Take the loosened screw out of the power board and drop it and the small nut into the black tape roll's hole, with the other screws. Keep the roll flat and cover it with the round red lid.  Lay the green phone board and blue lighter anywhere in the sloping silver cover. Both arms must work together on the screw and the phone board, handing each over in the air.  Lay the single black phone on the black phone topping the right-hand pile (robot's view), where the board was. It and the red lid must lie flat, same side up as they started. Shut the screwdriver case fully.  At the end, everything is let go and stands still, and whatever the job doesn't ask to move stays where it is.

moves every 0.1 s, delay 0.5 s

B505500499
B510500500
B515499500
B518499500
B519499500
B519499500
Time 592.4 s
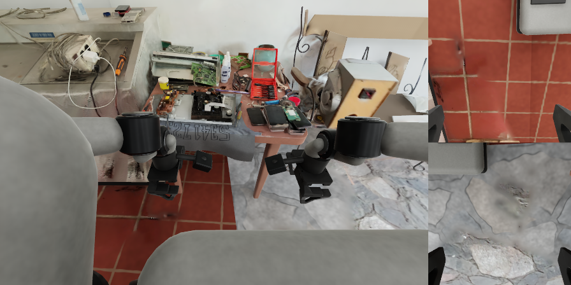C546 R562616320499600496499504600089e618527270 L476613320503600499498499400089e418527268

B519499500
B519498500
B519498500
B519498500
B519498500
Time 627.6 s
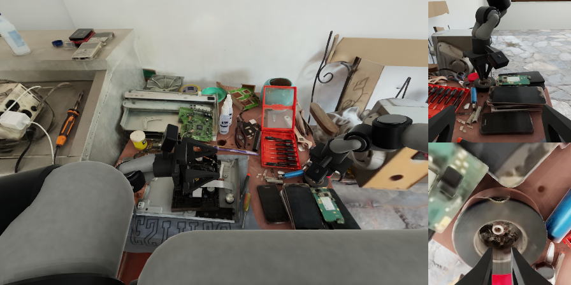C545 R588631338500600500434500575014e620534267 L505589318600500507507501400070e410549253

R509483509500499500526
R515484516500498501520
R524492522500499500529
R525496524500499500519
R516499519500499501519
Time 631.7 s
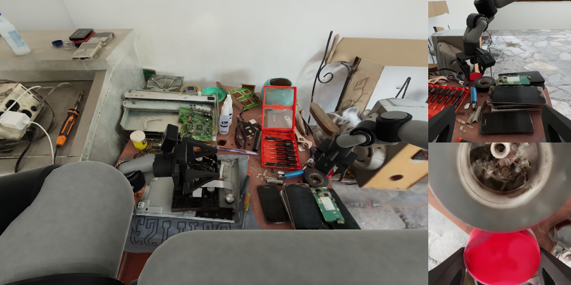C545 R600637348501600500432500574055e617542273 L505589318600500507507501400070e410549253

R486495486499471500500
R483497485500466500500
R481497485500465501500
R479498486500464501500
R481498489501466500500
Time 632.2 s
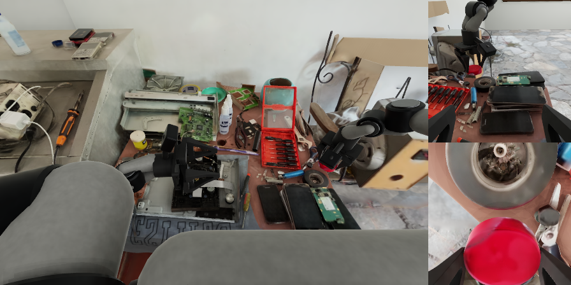C545 R599628348500600500427500568055e618537272 L505589318600500507507501400070e410549253

R483501489501469500500
R489508492499482501500
R495513496499495501500
R498511499
R502508499
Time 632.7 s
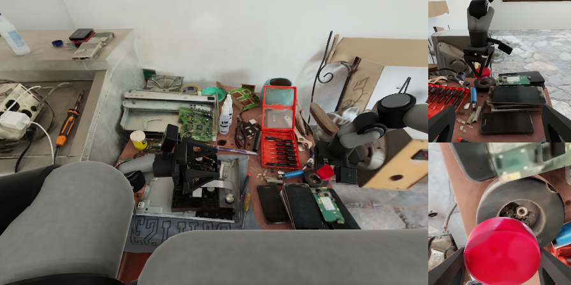C545 R591627340501600500401501514055e618537273 L505589318600500507507501400070e410549253

R502503501
R502501502
R502501502
R502501501
R502501501
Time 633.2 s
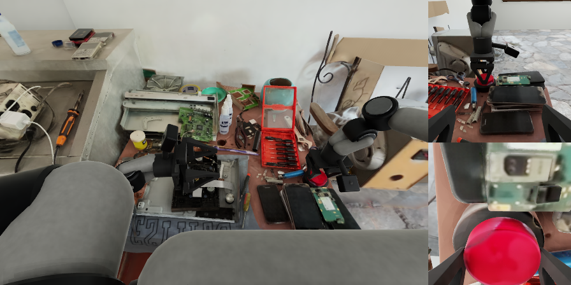C545 R587630336500600500400500492055e617541274 L505589318600500507507501400070e410549253

R502501501
R502501501
hold
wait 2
R501500499500500500516
R501500499500500500515
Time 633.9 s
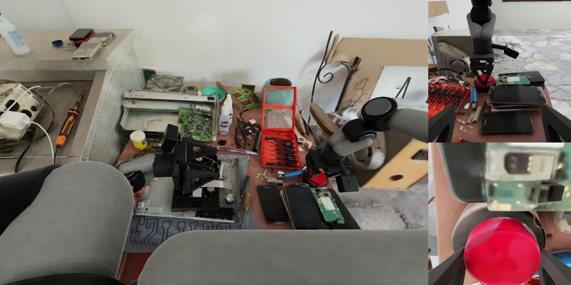C545 R587631337500600500400500492055e617542274 L505589318600500507507501400070e410549253

R500500499500500500511
R499498501
R499498501
hold
R500487500
R499475500
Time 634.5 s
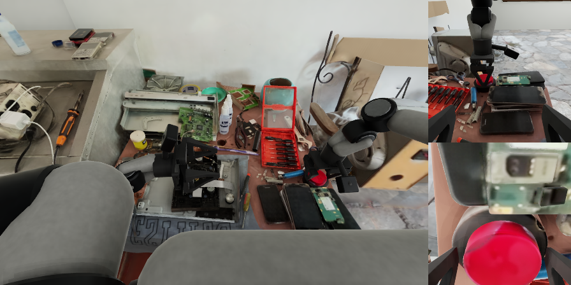C545 R587632337500600500400500492068e617542274 L505589318600500507507501400070e410549253

R499464486500500498500
R496462469500499497500
R495479452500499496500
R499494446501500495500
R499502452499500496500
R500503465499500497500
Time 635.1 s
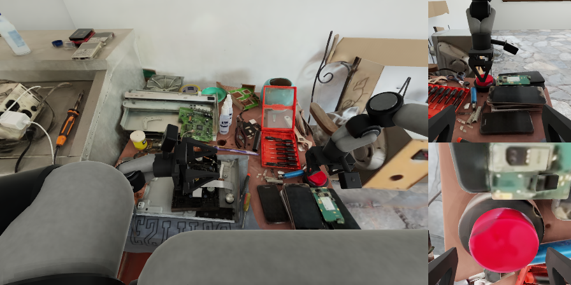C545 R587626337500600500400500494069e618538272 L505589318600500507507501400070e410549253

R501501485
R498500492
R499500498
R499500498
R499500498
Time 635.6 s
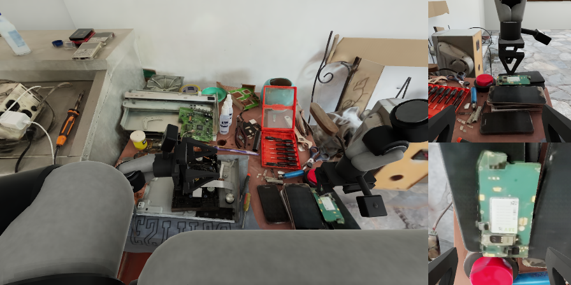C545 R585619316506600501400506493069e621522259 L505589318600500507507501400070e410549253

R499500498
R499501498
R499501499
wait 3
R497505496500501500493
R494510493500503500493
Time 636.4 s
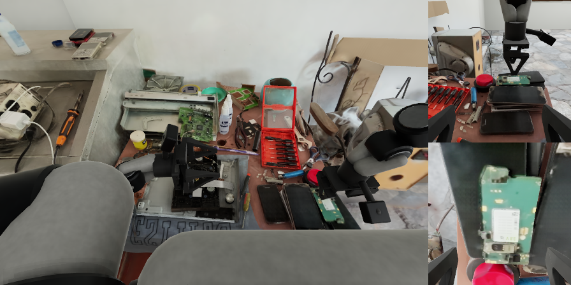C545 R585619313507600501401507493069e621521257 L505589318600500507507501400070e410549253

R496516494499502500495
R502519499
R503517502
R502513501
R502509501
R503509502
R503506502
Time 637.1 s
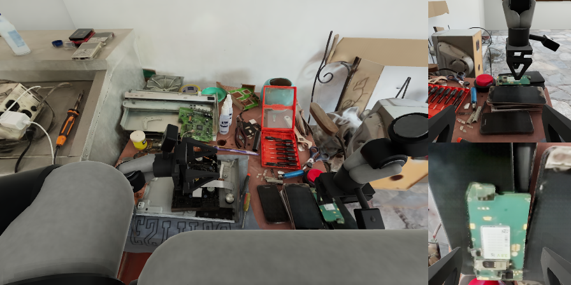C545 R583623311506600500400506494062e621522257 L505589318600500507507501400070e410549253

R502503501
R502500502501501500484
R502500502501501500484
R501501501500500500492
R501501501500500499493
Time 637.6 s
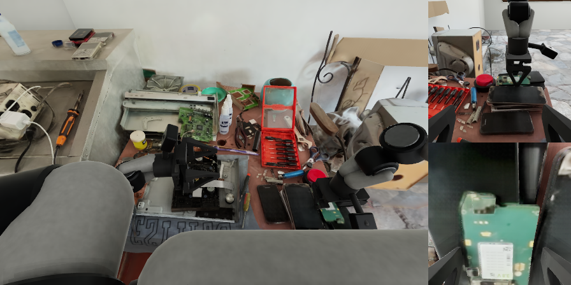C545 R584628311507600500400507494062e622526259 L505589318600500507507501400070e410549253

R501500501500500500493
R501500500500500500493
hold
hold
hold
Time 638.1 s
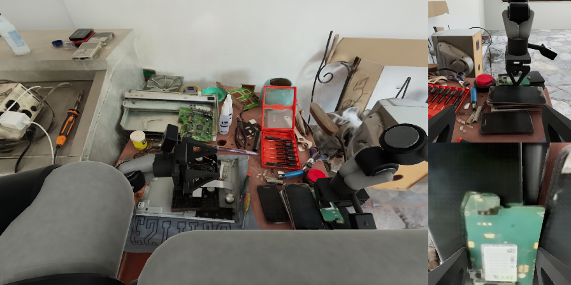C545 R584629311507600501400507495053e621525259 L505589318600500507507501400070e410549253

hold
R501493500
R501485500
R498471500
R496459502
R485461504494506506490
R476469504488513512490
R465478510483519518504
R458483509480522521500
R454485510479522522490
R454485509478522522490
R455487508477523522504 Le502495504
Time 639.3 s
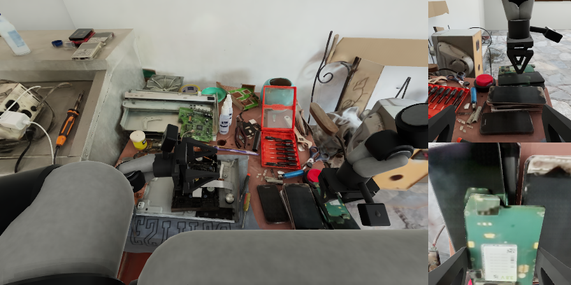C545 R580616309500600492400500501053e621520257 L505589318600500507507501400070e410549253

R454488506477523523500 Le502495505
R455489504477523523500 L500497504
R455488505476523523490 L501497503
R455487506476523523490 L502501498
R455487507476523523504 L501501498
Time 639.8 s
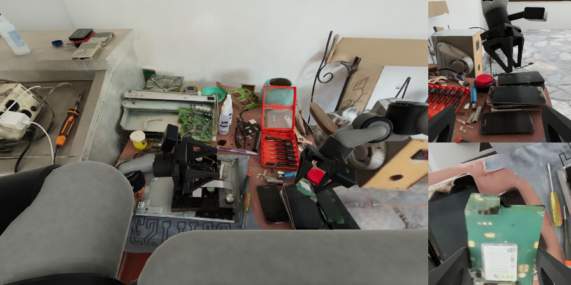C545 R559608314456583466415473545053e619529266 L505589318600500507507500400070e410549253

R454486506476524523500
R453484505477523524500
R459485504480519521490 L508501500
R467488504483516518490 L516501501
R481492502491509510504 L523500501499501499496e506512508
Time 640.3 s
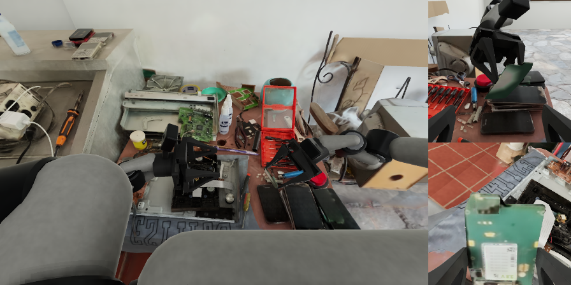C545 R537602317415542467454474585053e618539270 L505589318600500507507501400070e410548253

R493495500496502504500 L525500501e507512509
R499495501 L520497505
R500495502500500501490 L514497505
R500496501 L511500501
R499496501500500501504 L511500499
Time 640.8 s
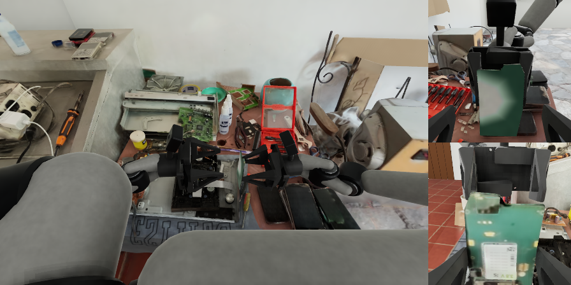C545 R518598319400503492492497600053e617549270 L509590318600500507507501400070e411551254

R499496500 L507500500
R499497500 L503500499
R500498500500500500490 L500500499499500501477e500495502
L500501499499500501477
R500499500500500500504 L499500500500500501488
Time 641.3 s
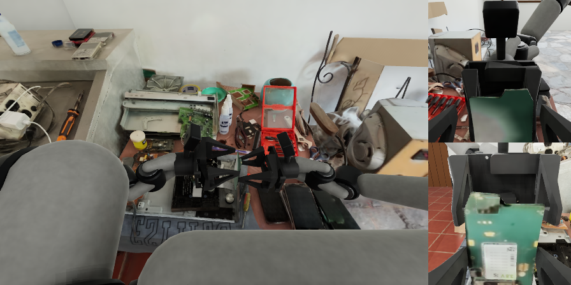C545 R517597319400501494494500600053e617550270 L517590320600500507507501400067e413556257

L500499501500500500493
L499500501500500500493
R500500500500500500490 L499500500500500500493
hold
R500500500500500500504
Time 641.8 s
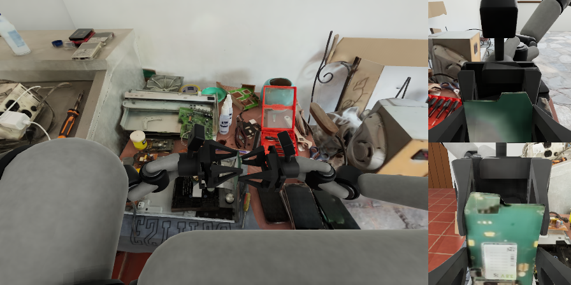C545 R517597319400500494494500600053e617550270 L519589319600499507507500400051e413557257

hold
hold
R500500500500500500514
R500500500500500500505
hold
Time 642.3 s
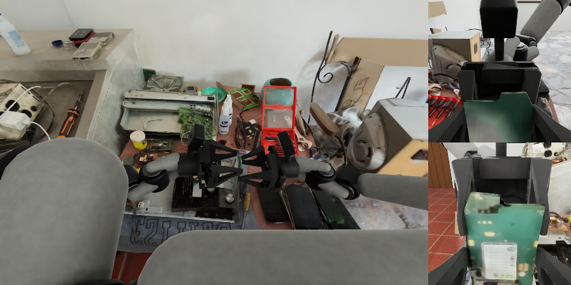C545 R517597319400500494494500600053e617550270 L519589319600499507507500400051e413557257

hold
hold
hold
hold
R500500500500500500512 L489500500
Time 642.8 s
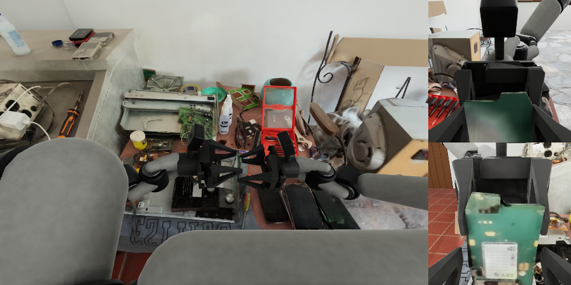C545 R517597319400500494494500600060e617550270 L518589319600500507507500400051e413556257

R500500500500500500512 L478500500
R511500500500500500508 L462505514501499509490
R522501501 L453508526501498517490
R526504503504497496500 L450508543502498526490
R526509503508494492500 L453509551502498531490
R521510501516486486495 L455507555503498531490
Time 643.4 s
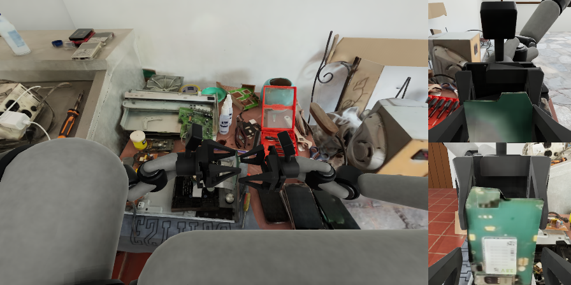C545 R517597319400500494494500600065e617550270 L516589319600499506506501400051e413554257

R518510501523480481495 L457506555504498530490
R517509503526478480493 L459506555503498530490
R514510501525478481500 L460505555503498529490
R515512501524478480494 L461503556504499529490e515507532
R515512502525478480500 L461504556503499529490e519506536
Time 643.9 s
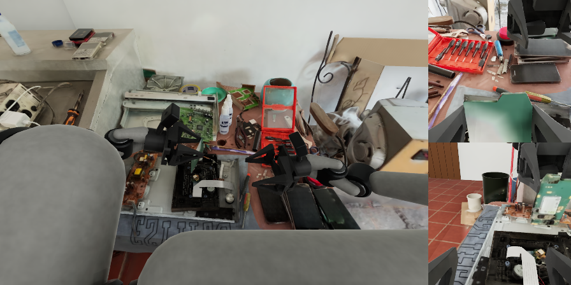C545 R524598318401504488488496599069e618547268 L495594334594532510509504400051e411540258

R515510503525478480494 L463503556503498529490
R514510500525477480500 L464504556503498529490
R512508500525476481493 L466507554502499529490
R512508502525477481500 L466508555502499529490
R512509502524477481494 L479517547502500521504
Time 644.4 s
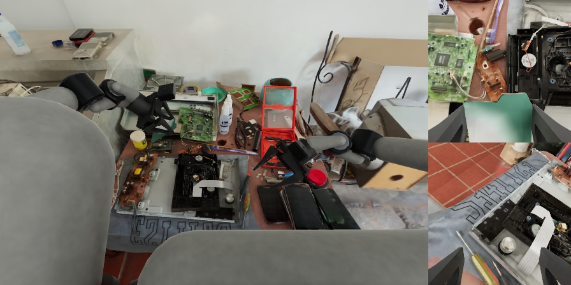C545 R534606317423551462442469575058e617542273 L468600364557580516507514401051e416542271

R512509501524477480500 L492528539501501513500
R511510502524477480494 L503530524500501505490
R509511499523477480500 L508525514
R509514500516485486500 L508511508
R507517499509492493500 L506502504500501499504
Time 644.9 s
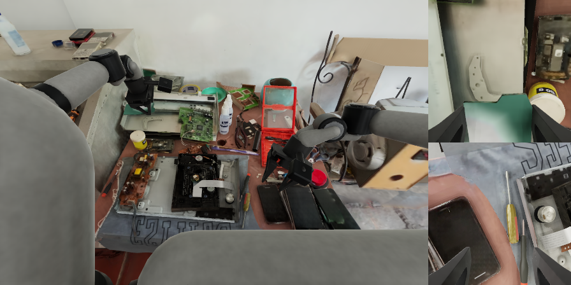C545 R542612317464588470409472529048e616537275 L443604392506598521503521402051e431544290

R506521501504498497500 L502499501
R502524496 L501498501500501500490
R500515497 L502499501
R501507499
R501502500
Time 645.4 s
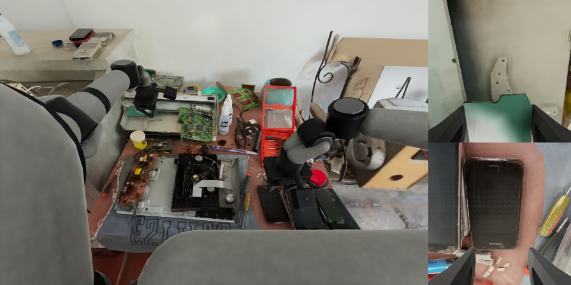C545 R546617317498600497401497489041e615535275 L442615401499598520502520402051e445548301

R501502500 L501499501500500500504
R501502500 L500499501500500500490
L500500500500500500493
L500501500500500500493
L500501499500500500493
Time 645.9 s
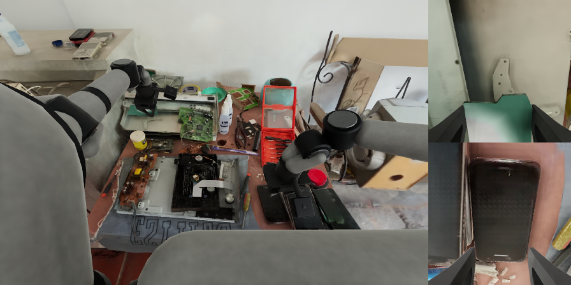C545 R548623318500600501401501487041e615538275 L442615401499598521501521402051e445548301

hold
R500508499500501500495 L499506494
R499516498500503500495 L499510489
R499522497 L497515489
R498523498 L495519490
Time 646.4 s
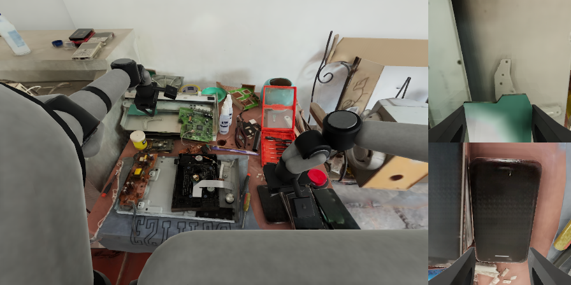C545 R548624318500600501401501488041e615539275 L442615401499598521501521402051e445548301

R499518499 L497517493
R499513498 L497517494
R499508500 L498511499
R500507501 L500507501
R499504500 L502504501
L502502501
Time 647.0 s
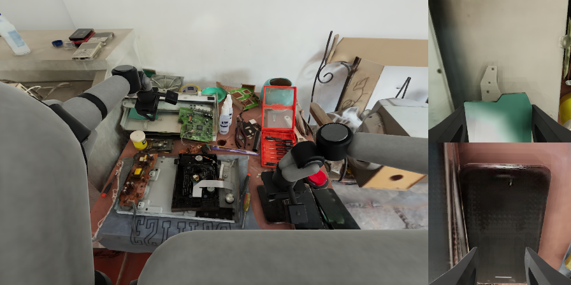C545 R548632318501600501400501490036e615543276 L443618399499598522500522402051e442550299

L501501501501500500514
L500500501501500500513
L500501500500500500509
hold
hold
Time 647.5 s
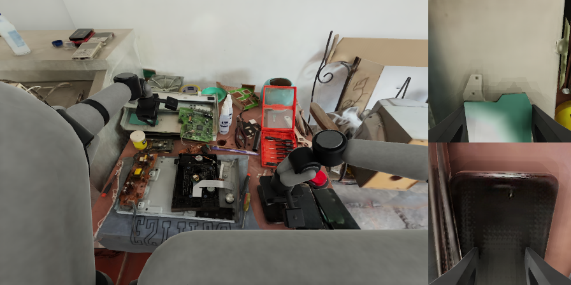C545 R548636317501600501400501490036e614546276 L442624397499598520501520402051e442552298

hold
hold
hold
L500492500
L500484500
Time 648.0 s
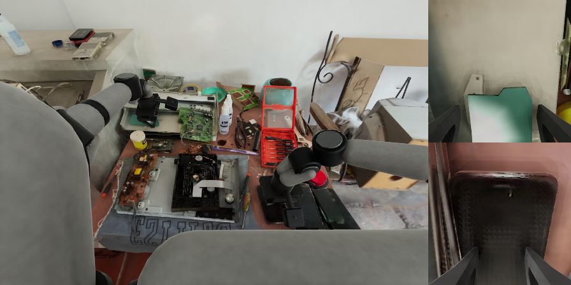C545 R548636317501600501400501490036e614546276 L442624397499598521501521402062e442552298

L498475500
L497468500
L496472500
L496480499
L497491498
L498497497
L499500497
L498500498
L498500498
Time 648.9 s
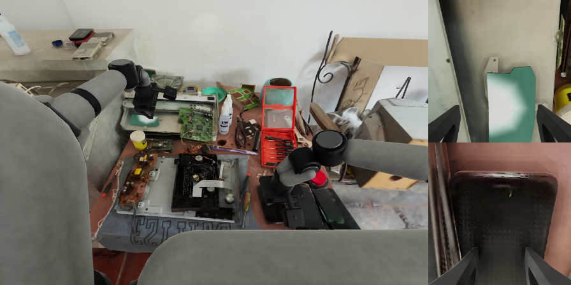C545 R548636317501600501400501490036e614546276 L443613398499598522500522402062e439548297

L499500498
L499500498
L498500498
hold
hold
hold
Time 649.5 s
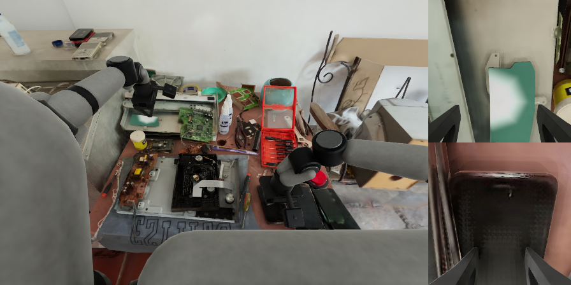C545 R548636317501600501400501490036e614546276 L443611398499598521500521402062e439547297

hold
R500502500
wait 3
R501503500
R501503500
R496503498
R492502496
R489501494
R487501490
R485501489
R483501487497499502500
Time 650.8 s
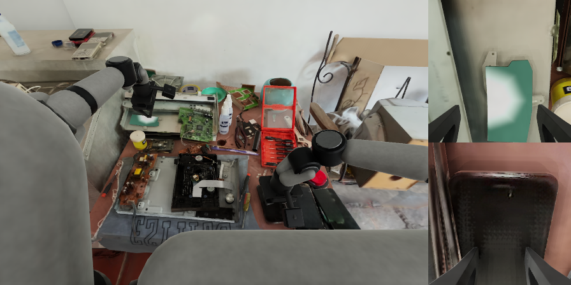C545 R548636317500600501400500490036e614547276 L442611397499598521501521402062e438547297

R487500488497499502500
R483501486497498503500e497506502
R490494491497498502506
R499487496497499502506
R504481502499500501539
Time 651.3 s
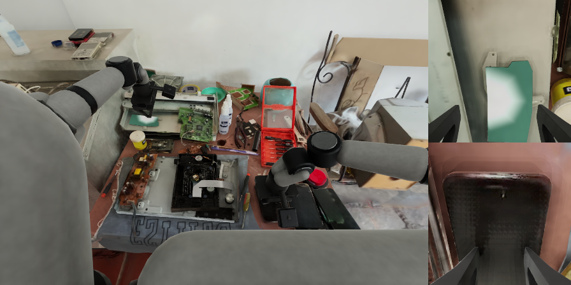C545 R545636318502600503400502491035e613548277 L442611397499598521501521402062e438547297

R506477508501500500536
R504484506501499500522
R502491505
R500495501
R500495501
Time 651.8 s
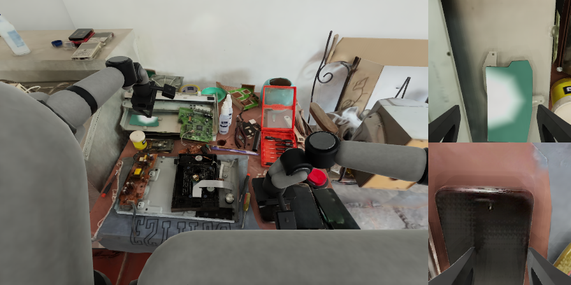C545 R542634315500600499400500490046e613548277 L442611397499598521501521402062e438547297

R500500500
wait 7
R500502504500501500500 L504492494
R501506507 L508485488
R502510507 L518482478500498496500
R501511504 L524483469499496493500
R500511501 L535491461497496489490
R500511500 L541499457496494486490
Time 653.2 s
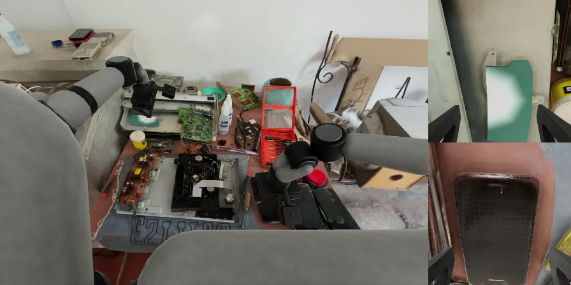C545 R544631316500600500401500490075e614545277 L443611397499598520501520402062e437546296

R501512500 L544503456496494485487
R501512500 L545502457496494485493
R501508500 L544501458497494486489
R501504500 L545499458497494486493
L542498462497494486490
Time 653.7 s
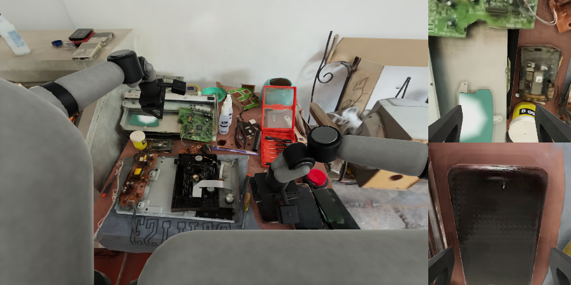C545 R544634318500600501400500490075e613547278 L458603383512598518508517402055e428543288

L538500466497494487494
L527502475498495491494
L520502481499497494500
R501501500499500499482 L508500493500498497500
R500500500499500500482
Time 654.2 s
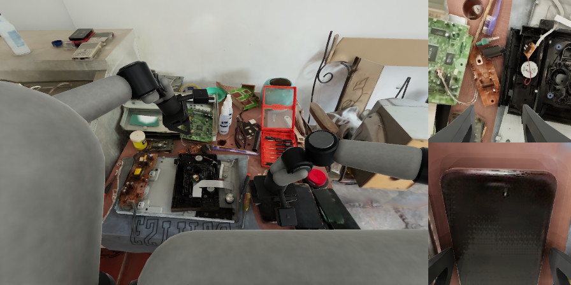C545 R544637318500600500400500490075e612549278 L484603361537592514521506403037e422546280

R500500500500501500490 L497498503
R500500500500501500490 L498499503
R500500499500500500490 L498499503
L499499502
L499499502
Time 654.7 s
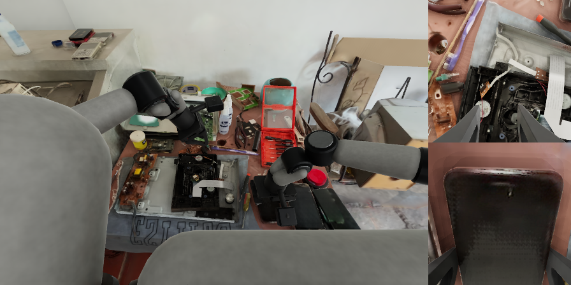C545 R544638318501600500401501490067e612549278 L496603350548587513527500404030e421553277

hold
hold
hold
R500491500
R500482500
R499467500
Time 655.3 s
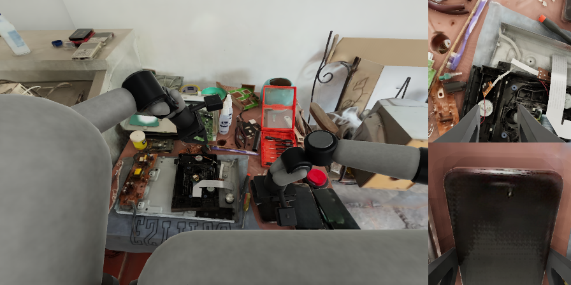C545 R544638318501600500401501490067e612549278 L496603351548587514527500404030e421552277

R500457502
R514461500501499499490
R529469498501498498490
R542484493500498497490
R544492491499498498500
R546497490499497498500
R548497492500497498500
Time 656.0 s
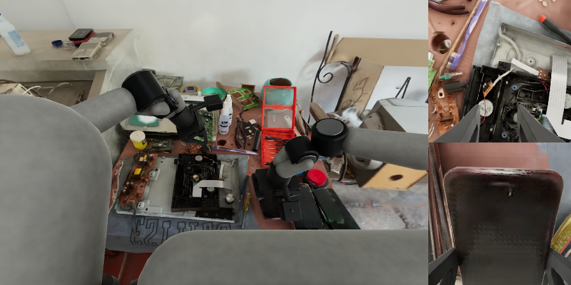C545 R544627317500600499400500490067e614542277 L496603351548587514527500404030e421552277

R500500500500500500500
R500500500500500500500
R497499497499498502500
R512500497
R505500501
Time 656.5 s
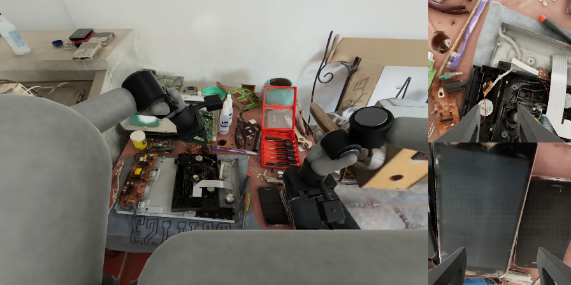C545 R564621313502600497401502487055e619530268 L496603351548587514527500404030e421552277

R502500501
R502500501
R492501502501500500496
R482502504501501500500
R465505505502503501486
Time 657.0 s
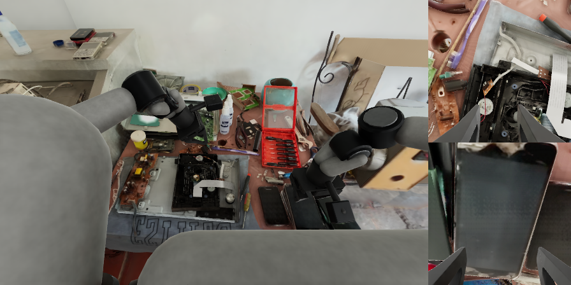C545 R566621312502600497401502487055e619528266 L496603351548587514527500404030e421552277

R454506504501504502489
R459513499500502503490
R469517498500501503500
R486523497
R495527497
R499523498
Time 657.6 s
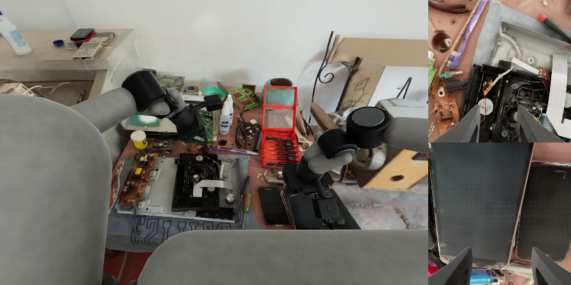C545 R559622316504600501400504491043e618532269 L496603351548587514527500404030e421552277

R498518497
R498512498
R498511498
R498506498
R499503498e498497502
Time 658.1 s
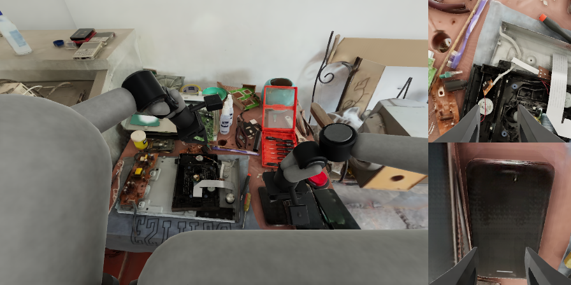C545 R549631316502600501400502493036e615542274 L496603351548587514527500404030e421552277

hold
hold
hold
hold
hold
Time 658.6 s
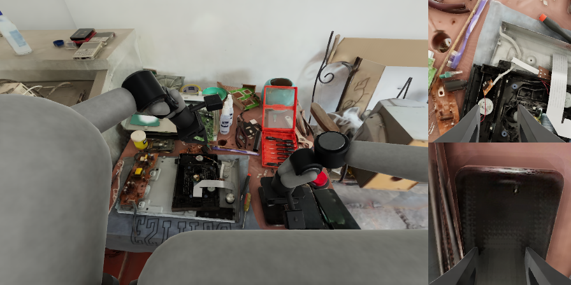C545 R548636316501600501400501493036e615546275 L496603351548587514527500404030e421552277

hold
hold
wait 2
R495501498
R491501496
R488501495
